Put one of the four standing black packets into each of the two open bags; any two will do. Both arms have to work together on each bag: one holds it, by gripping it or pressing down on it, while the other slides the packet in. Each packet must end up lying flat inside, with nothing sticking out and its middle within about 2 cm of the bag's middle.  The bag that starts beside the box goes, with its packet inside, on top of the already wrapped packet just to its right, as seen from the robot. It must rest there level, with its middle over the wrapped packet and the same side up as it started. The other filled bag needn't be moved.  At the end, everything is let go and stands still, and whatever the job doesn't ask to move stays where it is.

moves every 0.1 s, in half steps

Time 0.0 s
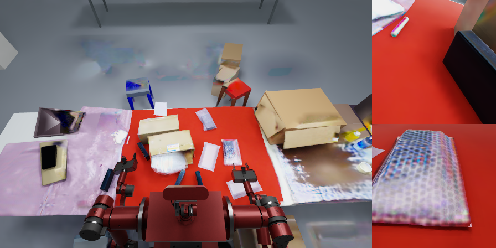C556 R600824376498537593600499503092e615807231 L389819393498534594595471513092e400817248

R502500501e499502502
R512504503496504498500e495504506
R516506507495506498500e487510514
R523506512494508495500e481514522
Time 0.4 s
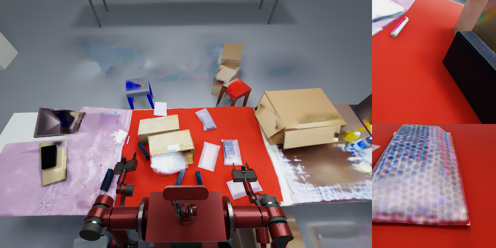C556 R601825378500540592600498501092e613808233 L389819393498534594595471513092e400817248

R531506514489512495500e475520531
R539504515487516494500e469522541
R545504516486520496500e462524546
R550504511484524497500e456524553
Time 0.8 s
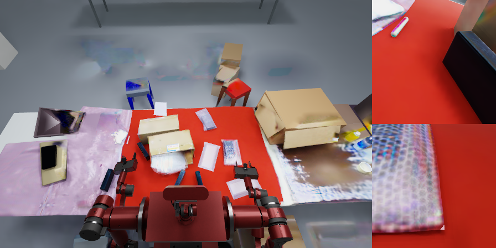C556 R607826381510548587599494492092e607812240 L389819393498534594595471513092e400817248

R555504505481528498500e453524560
R560502498480532500500e451522566
R560502488479534504500e447518568
R559502476477538507500e445516574
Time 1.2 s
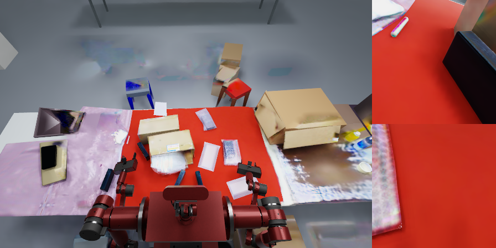C556 R620827380530562573595491469092e595817256 L389819393498534594595471513092e400817248

R553502465477542512500e444510576
R543502453478544514500e441506577
R527504444478544519500e441500577
R512506435476546524500e443496578
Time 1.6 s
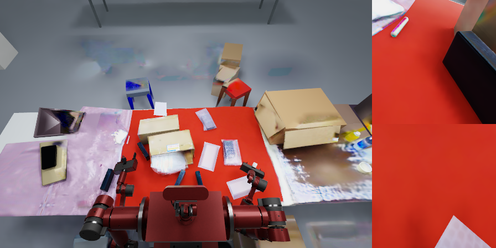C556 R626827372540575553584493446092e584818271 L389819393498534594595471513092e400817248

R496506430477546527500e445490578
R479504429478544530500e446486572
R462502428479542532500e447482568
R450500431481540533500e452480564
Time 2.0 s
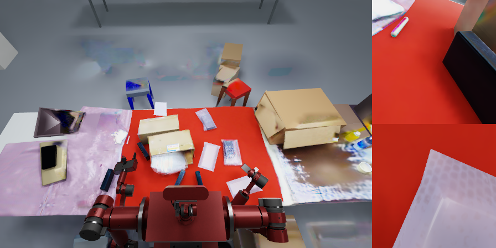C556 R620827356533591524562498421092e571815288 L389819393498534594595471513092e400817248

R440498438483538534500e454478558
R433494444483536534500e458476554
R430490451485532533500e463476547
R433488459487526529500e468478538
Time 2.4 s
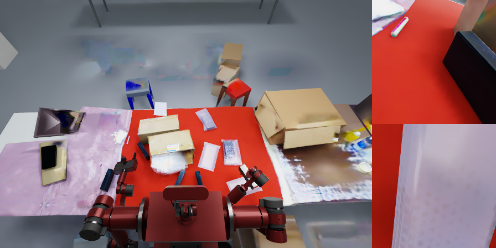C556 R606825345514599507542501409092e563810299 L389819393498534594595471513092e400817248

R439486466489522526500e473480532
R451488473491520520500e480484526
R464492482493514515500e486488516
R482496487494508508500e493494510
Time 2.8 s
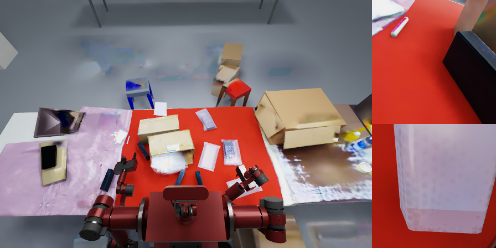C556 R596823341501600501533501406092e559807304 L389819393498534594595471513092e400817248

R495500491497504503500e498498504
R502502495
R504504495
R504504495
R504504495
R504502495
R503502497
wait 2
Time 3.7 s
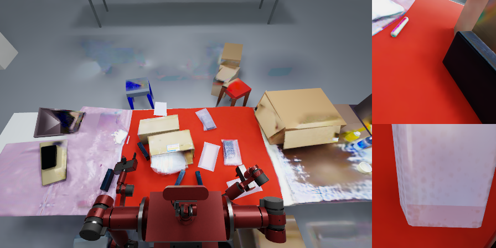C556 R595822340500600500531500405092e558807305 L389819393498534594595471513092e400817250

L516484514503504499500e497504516
L558442550509518500500e489514559
L614382584517538501500e477522615
L663324595527556503500e469518661
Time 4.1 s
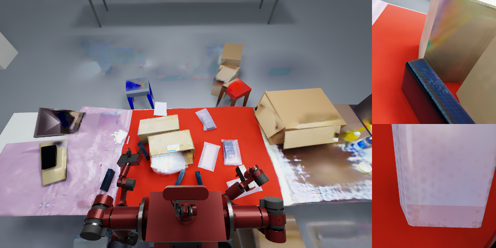C556 R595822340500600500531500405092e558807305 L406803404516526595596472491092e397819265

L699286574534570511500e465504690
L714274531540578523500e464484703
L704288480544578533500e463464694
L672324444544570538500e467450671
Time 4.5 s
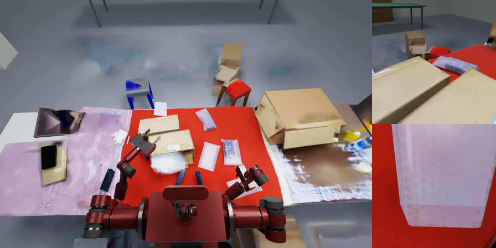C556 R595822340500600500531500405092e558807305 L445763409558510581581494442092e391817300

L626376434538556532500e474450631
L570430451523534521500e484464579
L525474478509512509500e495486531
L504494495
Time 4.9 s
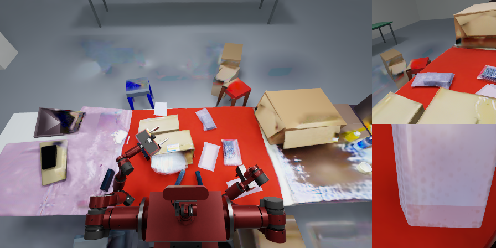C556 R595822340500600500531500405092e558807305 L462746399576508564562519424092e387810319

hold
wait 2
L505506502499502502500e499498502
L524518506499506506500e507496510
L549536509498512514500e518494519
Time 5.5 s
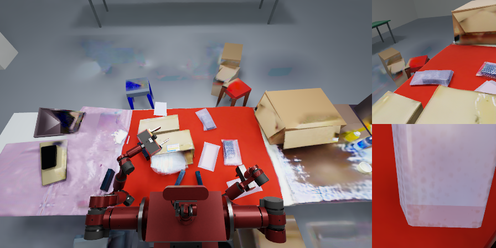C556 R595822340500600500531500405092e558807305 L464748399577509563560521423092e387809319

L572552510497518521500e528488530
L593564509499522526500e536484536
L608576503499528532500e545478542
L620586492501536538500e552472550
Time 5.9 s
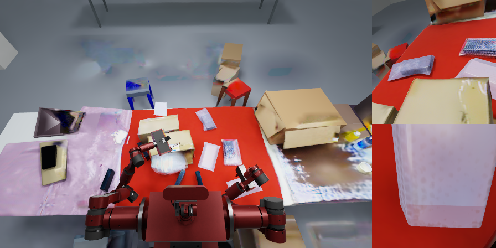C556 R595822340500600500531500405092e558807305 L486765401584529546537532413092e396805328

L625590480502542540500e558466552
L627594465503548541500e563460555
L622596454506552545500e567454556
L611596443508556545500e569446555
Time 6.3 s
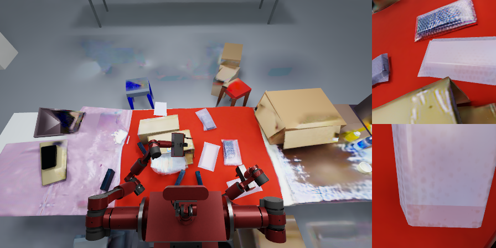C556 R595822340500600500531500405092e558807305 L512786393581556518492540409092e409797339

L596592433508560545500e570440554
L576586429507562543500e572436550
L555578431508562541500e571434543
L536570435506560540500e570430538
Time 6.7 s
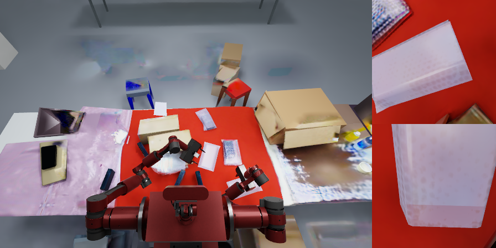C556 R595822340500600500531500405092e558807305 L525803380564577491446536424092e422785348

L518560440505558537500e568428533
L501548448504556535500e563430526
L490538458502550534500e558432522
L482528466502544529500e554436516
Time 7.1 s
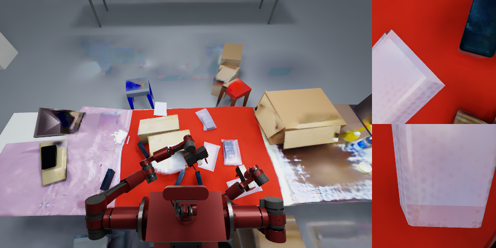C556 R595822340500600500531500405092e558807305 L525816368530591472411517458092e436770354

L478518475499538526500e545444512
L475510482499530522500e539452506
L480504487499524517500e531462505
L484502491499518513500e523470502
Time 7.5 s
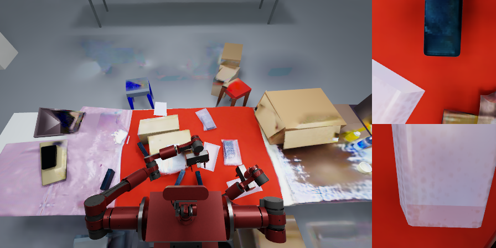C556 R595822340500600500531500405092e558807305 L521818364510594468402502478092e444761355

L491498496499510506500e513482501
Le504494500
hold
hold
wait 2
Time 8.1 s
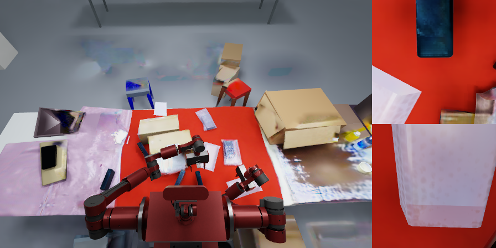C556 R595822340500600500531500405092e558807305 L520818364507594467402501481092e445759355

R496508494 L501512498500498500467
R492518488500502500500 L500524496500498500467
R492522483 L499528493500496500488
R494514489 L500520496e513538471
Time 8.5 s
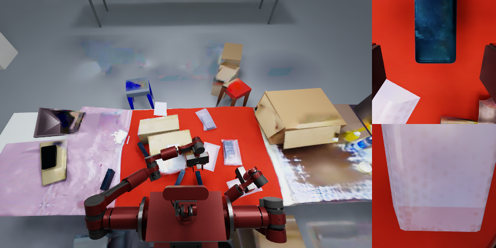C556 R594825338500600500530500405092e556807300 L520821363507594467402501480061e445761355

R494516489 L499520497e520542465
R495520487500502500500 L501526492
R492522483 L501528492498496499500
R493514490 L500518496
